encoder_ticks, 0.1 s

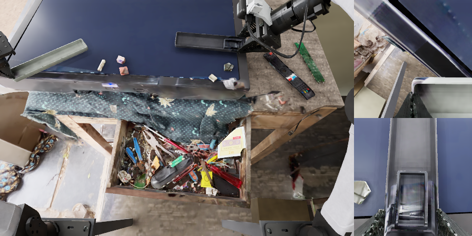R joints 4 130 125 -71 -36 -80, 482 -174 149, 15 60 -78, 99 -8 12, 47. L joints 15 109 102 -77 -5 -23, 363 424 153, 7 11 -99, 61 -79 -4, 1. Camera 53 2 552, 43 0 -90, 1 -100 0
2091,3531,3472,1236,1635,1139,47,2219,3285,3207,1171,1994,1789,1

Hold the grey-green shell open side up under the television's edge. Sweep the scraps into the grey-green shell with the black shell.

2064,3466,3381,1310,1647,1079,3,2153,3155,3089,1193,2036,1961,0
